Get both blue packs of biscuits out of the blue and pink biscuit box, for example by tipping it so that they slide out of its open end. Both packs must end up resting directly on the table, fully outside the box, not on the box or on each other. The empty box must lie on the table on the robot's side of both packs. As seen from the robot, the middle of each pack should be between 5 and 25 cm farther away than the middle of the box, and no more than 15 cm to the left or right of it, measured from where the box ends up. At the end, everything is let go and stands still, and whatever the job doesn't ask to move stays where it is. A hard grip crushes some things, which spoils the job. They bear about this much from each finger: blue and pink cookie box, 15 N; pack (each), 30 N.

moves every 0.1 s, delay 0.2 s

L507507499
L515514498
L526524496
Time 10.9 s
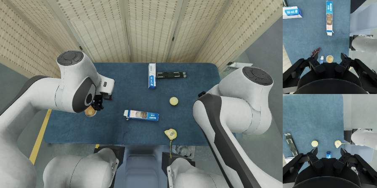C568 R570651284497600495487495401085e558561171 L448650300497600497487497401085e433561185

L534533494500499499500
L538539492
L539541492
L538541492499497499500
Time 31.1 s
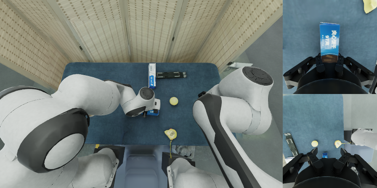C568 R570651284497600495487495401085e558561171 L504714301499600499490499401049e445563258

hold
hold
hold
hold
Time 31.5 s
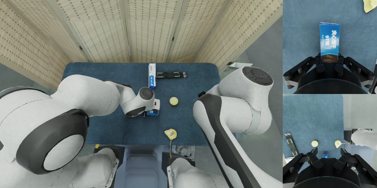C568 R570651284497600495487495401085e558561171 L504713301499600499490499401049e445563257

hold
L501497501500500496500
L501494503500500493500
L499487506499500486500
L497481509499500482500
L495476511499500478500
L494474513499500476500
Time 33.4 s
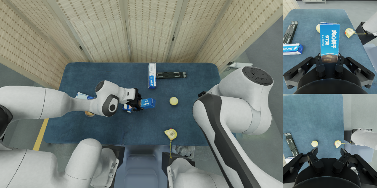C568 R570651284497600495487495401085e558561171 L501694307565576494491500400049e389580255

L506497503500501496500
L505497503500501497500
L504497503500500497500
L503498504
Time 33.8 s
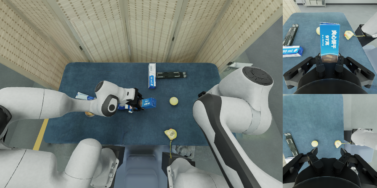C568 R570651284497600495487495401085e558561171 L502693306567574493490500401049e387582256

L502498505
L501499504
L501499503
hold
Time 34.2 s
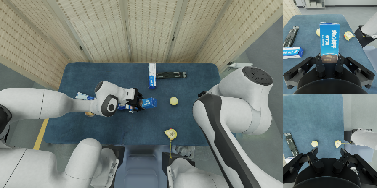C568 R570651284497600495487495401085e558561171 L503693307569572493490501401049e385585256

hold
hold
hold
hold
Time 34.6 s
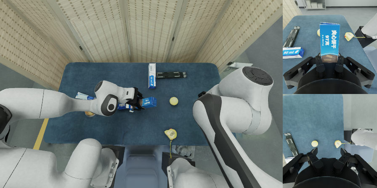C568 R570651284497600495487495401085e558561171 L503692307570571494490500400049e384585256

hold
hold
L498501500
L498501500
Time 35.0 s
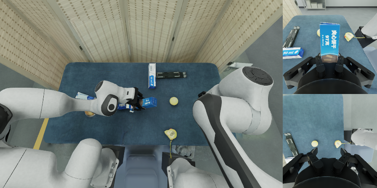C568 R570651284497600495487495401085e558561171 L504692307570571493490500400049e385585257

L503502500
L507502499
L518502498
L528503498
L535504498
L538505498
L537504499
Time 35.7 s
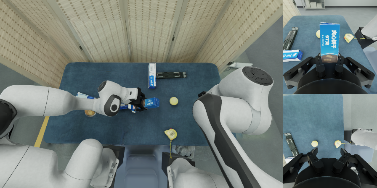C568 R570651284497600495487495401085e558561171 L509692306569572492489500401049e388585260

L535504500
L529500502
L524497502
L519494503
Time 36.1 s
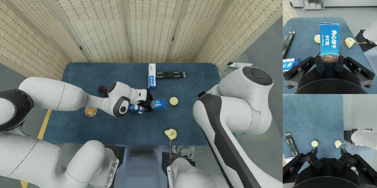C568 R570651284497600495487495401085e558561171 L521692304569571492488500401049e397584269

L516492503
L517489502
L518488501
L518490501
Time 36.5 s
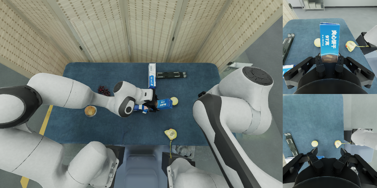C568 R570651284497600495487495401085e558561171 L528690304569572492488500401049e403583272

L516492501
L513495501
L510496501
L508497501
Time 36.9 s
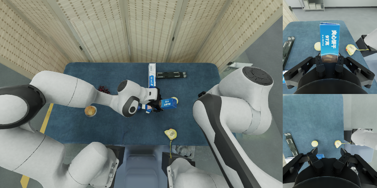C568 R570651284497600495487495401085e558561171 L534687304569572492488500401049e407582273

L505498502
L505499502
L506499502
L506499502
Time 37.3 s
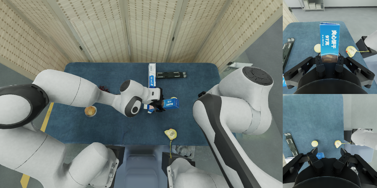C568 R570651284497600495487495401085e558561171 L537686303569572492488500401049e409581274

L504500502
L501500502
L499501503
L497502503
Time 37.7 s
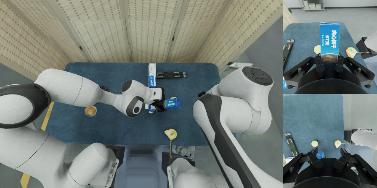C568 R570651284497600495487495401085e558561171 L539685303569572492488500401049e411581274

L497502503
L498502503
L498502502
L498501500
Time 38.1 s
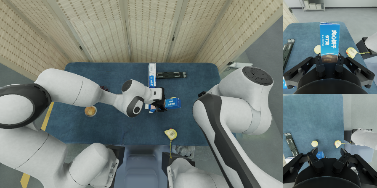C568 R570651284497600495487495401085e558561171 L539685303569572492489500401049e411580274

L499501499
L499501498
L499501498
L499501498
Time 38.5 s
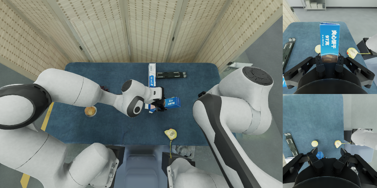C568 R570651284497600495487495401085e558561171 L539685304569572493491500400049e412580274

L499501498
hold
hold
hold
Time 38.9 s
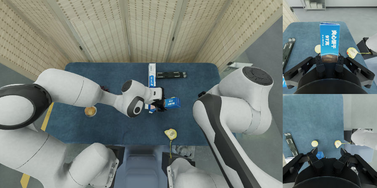C568 R570651284497600495487495401085e558561171 L539686304569572493490500400049e412579274

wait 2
L500500494500500502500
L501501488500500505500
L504502474500499511500
L507502463501498517500
L506502467502498516500
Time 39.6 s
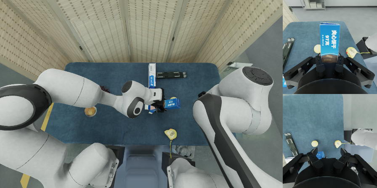C568 R570651284497600495487495401085e558561171 L539686302568573493490500401049e414578273

L502505464503497520500
L498508463503496523500
L495508471503496520500
L481514477503496521500
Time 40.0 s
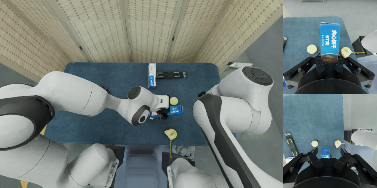C568 R570651284497600495487495401085e558561171 L542686291559580493490499401049e424569265

L468519483503496521500
L468517491501496517500
L462518496501496515500
L459518497500496513500
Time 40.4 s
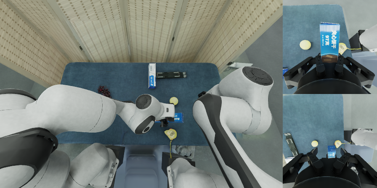C568 R570651284497600495487495401085e558561171 L538689282544590496491500400049e434560252

L456518497500496513500
L467513497500497510500
L467513497500498510500
L466514496500498510500
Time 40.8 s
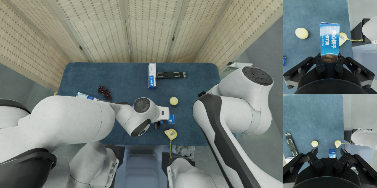C568 R570651284497600495487495401085e558561171 L526695281533594498494500400049e436557244

L463515496500498511500
L459516496500497512500
L457517496500497512500
L456517496501497512500
